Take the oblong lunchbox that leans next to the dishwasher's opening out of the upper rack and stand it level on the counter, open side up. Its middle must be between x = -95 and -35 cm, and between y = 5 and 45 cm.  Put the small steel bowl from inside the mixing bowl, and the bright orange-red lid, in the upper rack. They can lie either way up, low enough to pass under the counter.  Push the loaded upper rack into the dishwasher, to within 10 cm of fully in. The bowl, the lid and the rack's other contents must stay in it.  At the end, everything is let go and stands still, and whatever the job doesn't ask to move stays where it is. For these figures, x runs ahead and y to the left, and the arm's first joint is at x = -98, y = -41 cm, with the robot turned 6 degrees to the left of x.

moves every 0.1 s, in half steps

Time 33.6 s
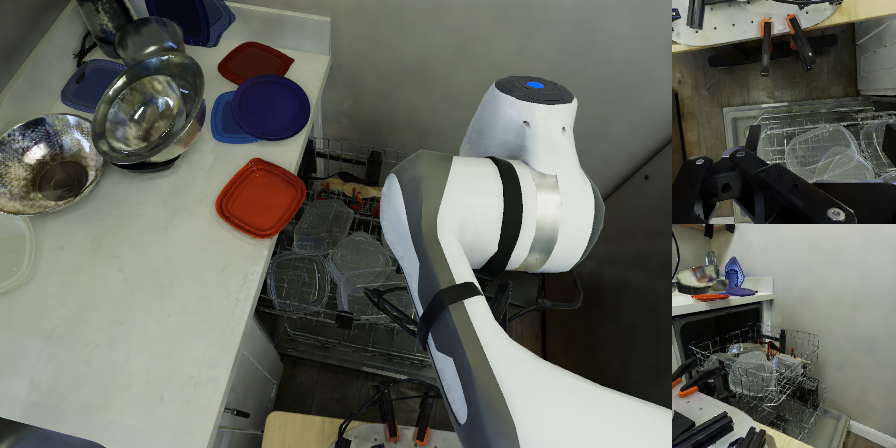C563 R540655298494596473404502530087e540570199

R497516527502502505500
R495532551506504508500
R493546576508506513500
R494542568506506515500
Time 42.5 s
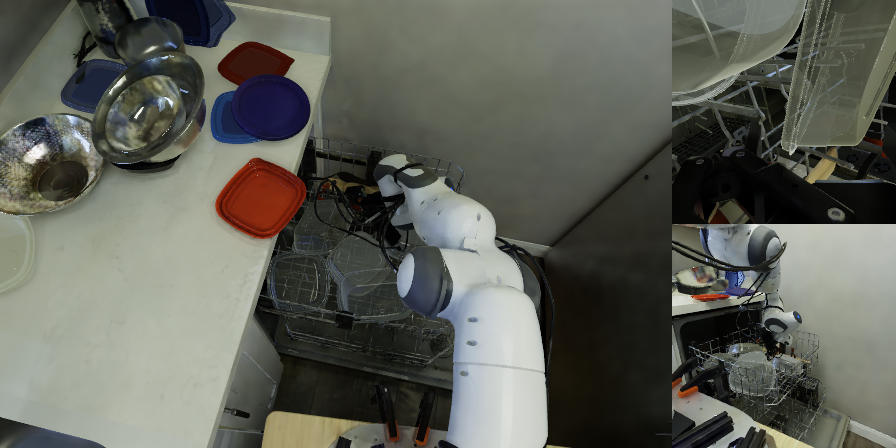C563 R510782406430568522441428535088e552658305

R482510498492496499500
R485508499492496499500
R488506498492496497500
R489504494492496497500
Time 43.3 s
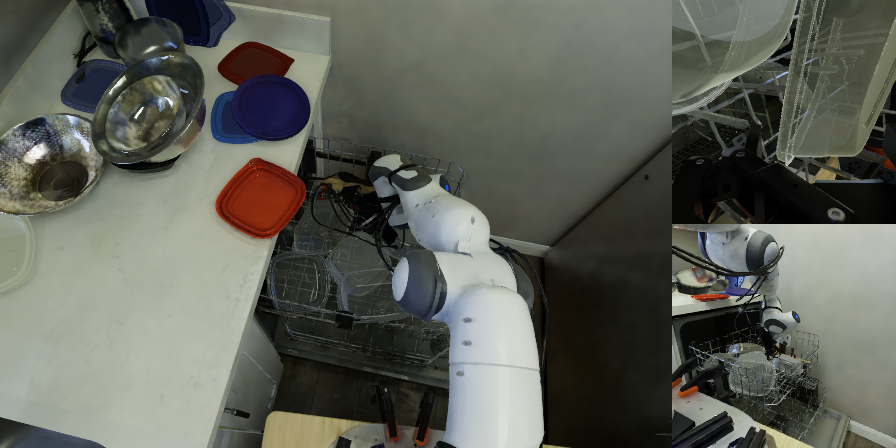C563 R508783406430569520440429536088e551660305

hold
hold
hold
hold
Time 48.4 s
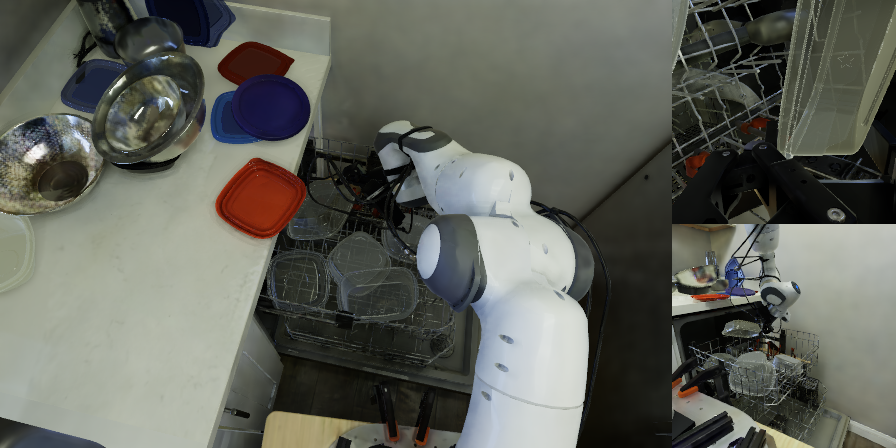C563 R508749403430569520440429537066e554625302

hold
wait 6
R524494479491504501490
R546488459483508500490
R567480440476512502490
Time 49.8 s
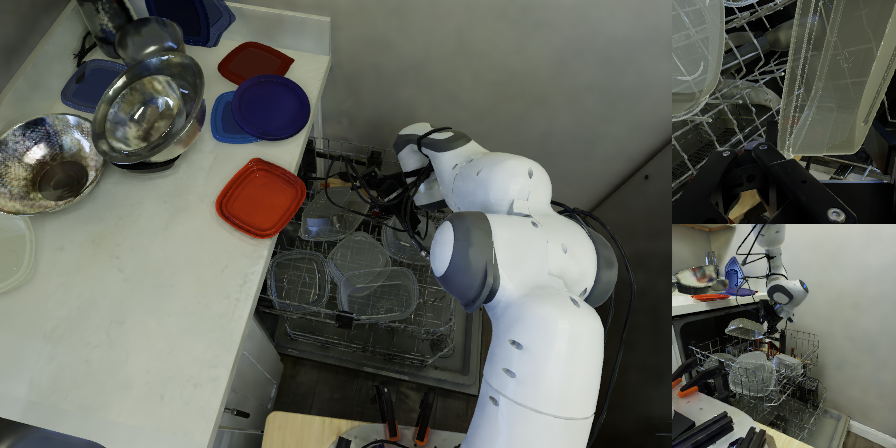C563 R519748396430570517445433550066e558620300

R554464423476508502490
R554460417473508504490
R554458411470508502490
R561454402467510504490
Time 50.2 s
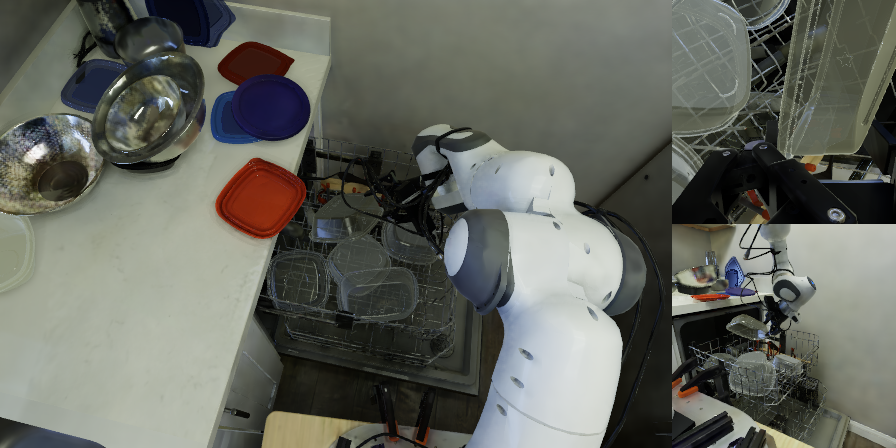C563 R527744388430570513449438560066e561614297

R549460418474508502490
R549442400467512504490
R549428382459514503490
R539406361452518505490
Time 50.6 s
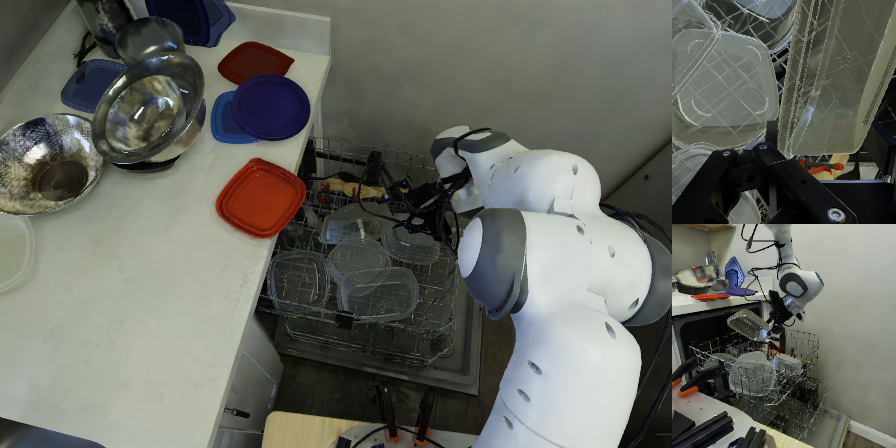C563 R534739378429570507455447572065e562607293

R526418386463514502490
R516406381463516504490
R499398373459516503490
R491386360454518505490
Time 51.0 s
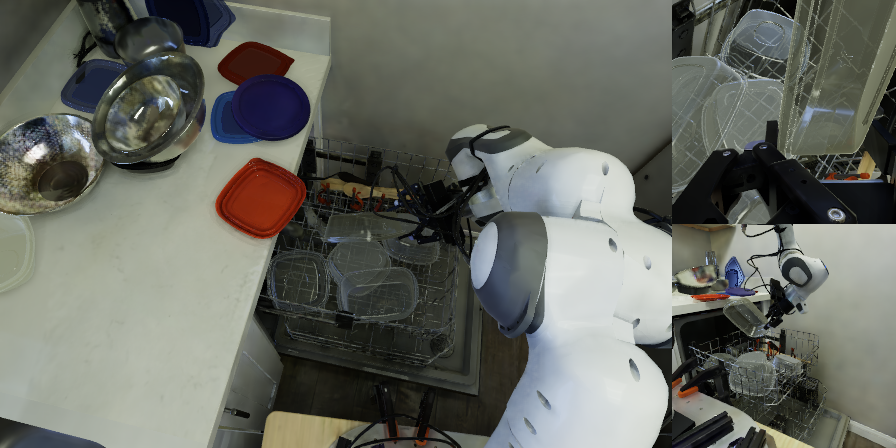C563 R536728366427569501463460584065e562596285

R493408385465514503490
R490402382464514500490
R487398377461516502490
R483388363454518503490
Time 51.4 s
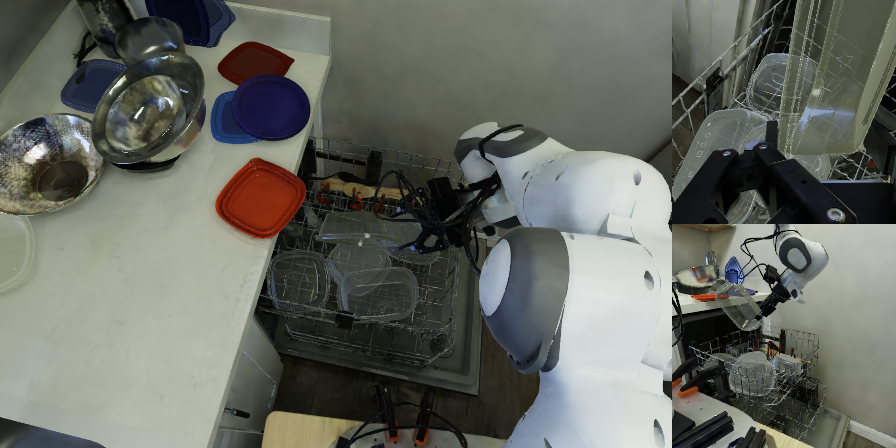C563 R534715354426567495471474592065e559585276

R490410389466514501490
R489406384466514501490
R485402378461516502490
R479392364455520502490
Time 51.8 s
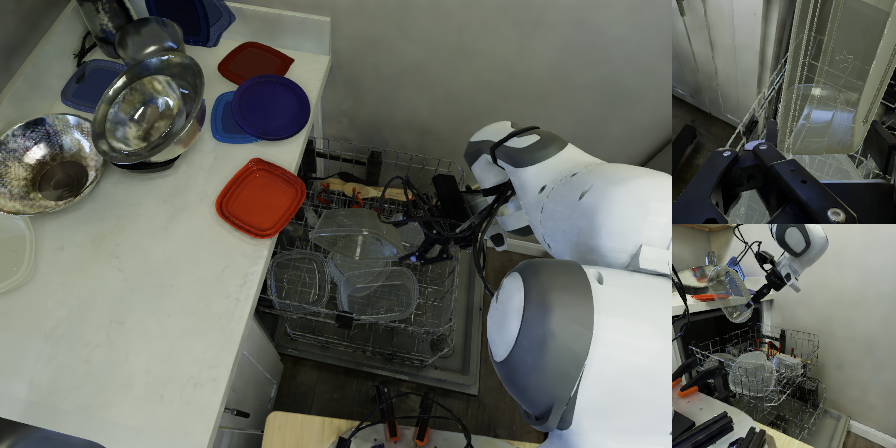C563 R532704343424564491477487596065e557578266

R468386360451522502490
R475414388464516500490
R467416387464516500490
R460430395464516500490
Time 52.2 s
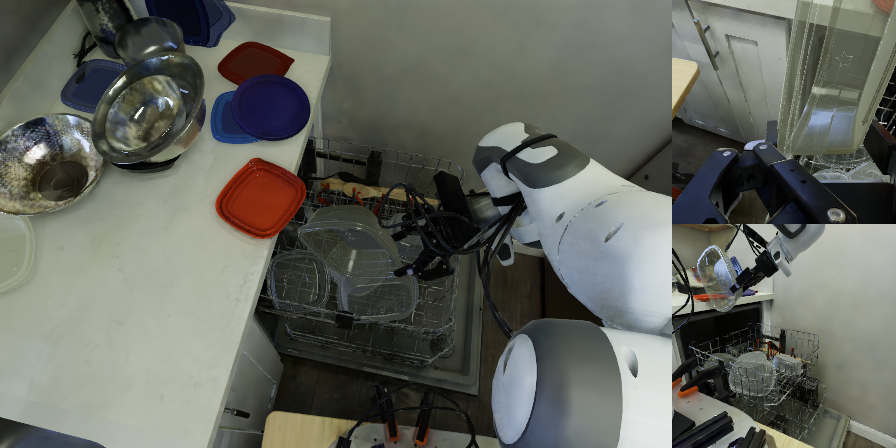C563 R527689329421560486487507599065e552571251

R452436395460518501490
R447442402462516500490
R436450408464516500490
R425454415463516502490
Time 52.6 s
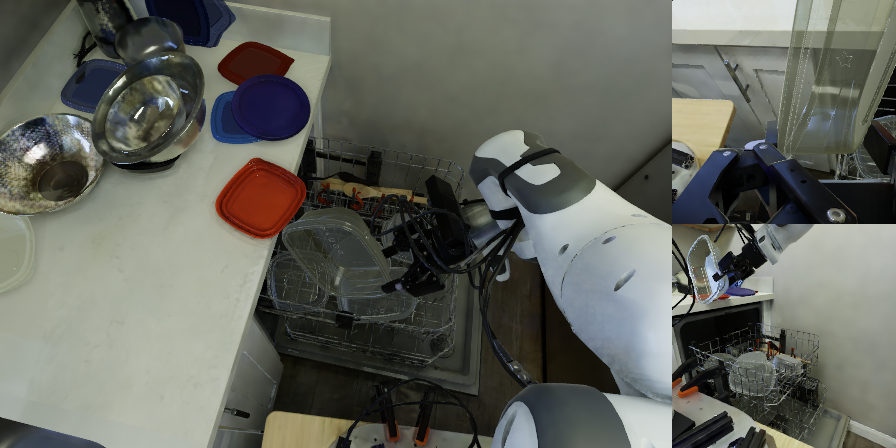C563 R521682319420556481493523597065e549568242

R419458422465518503490
R412464430465520503490
R408470435467520504490
R406474436467520504490
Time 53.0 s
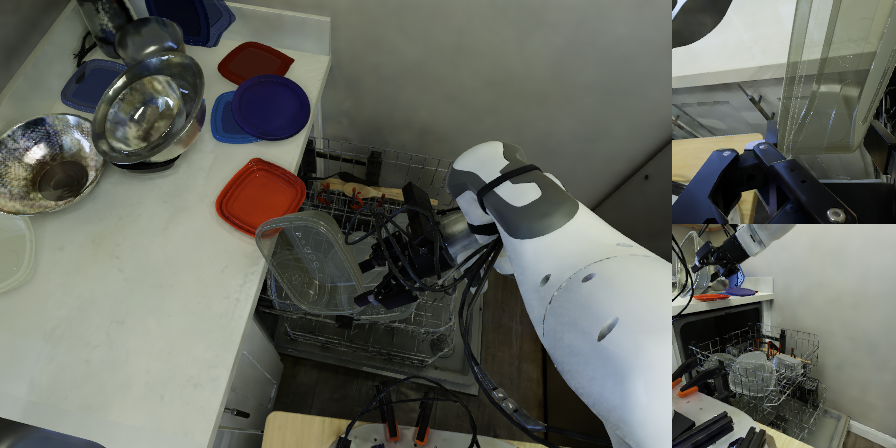C563 R507677311417551478501540592065e546566234

R430480446474514502490
R430484451474514502490
R426486456474516502490
R414488454472518503490
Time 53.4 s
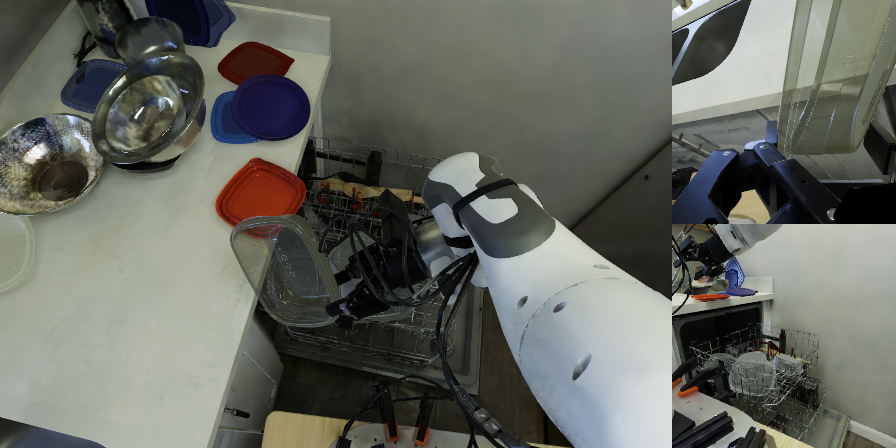C563 R496674306415547477505551586065e544566230

R431492460478514501490
R431496460477514500490
R429496461475518500490
R419496459473520499490
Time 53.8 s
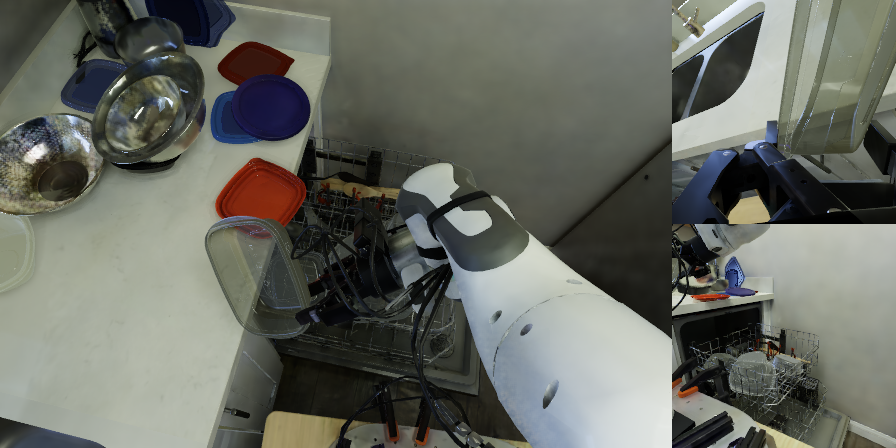C563 R484673302412542476507561579065e542566227

R438500464480516497490
R436500463478516497490
R432500464476516496490
R422498463473518497490
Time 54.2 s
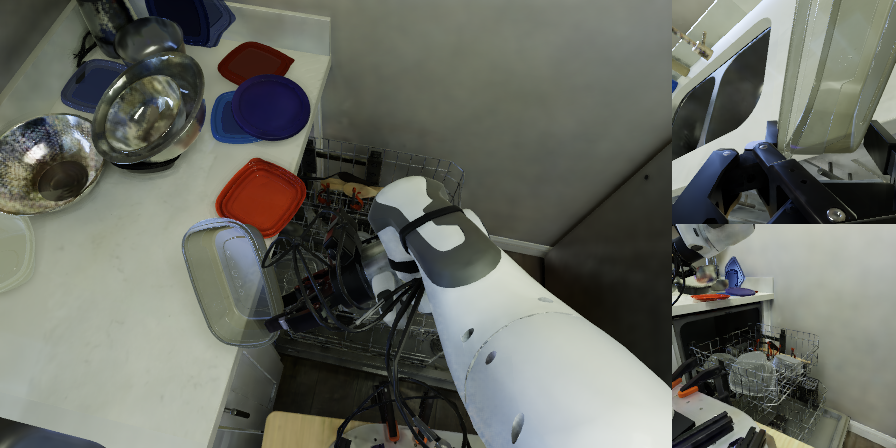C563 R474672298411539476511569572065e540566225

R440502467480514497490
R440502465478516497490
R438502466475518498490
R426500464473520497490
